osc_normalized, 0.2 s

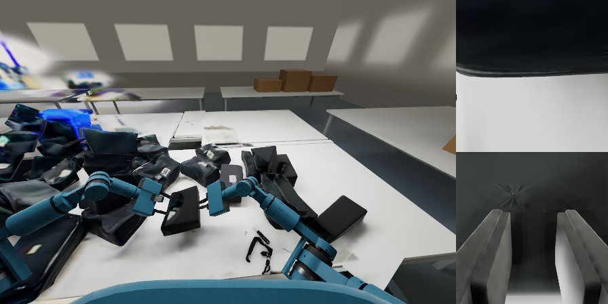R 516 136 113, 10 78 -62, -92 -16 -36, 18. L 504 297 132, 24 -54 -81, -94 7 -33, 68. Base. Camera 56 2 744, 83 0 -56, 0 -100 0

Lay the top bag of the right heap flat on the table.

[-0.070, 0.252, -0.110, 0.030, 0.021, 0.000, 0.49, -0.061, 0.248, -0.098, 0.095, -0.002, 0.011, -0.89, 0.000, 0.000, 0.000]
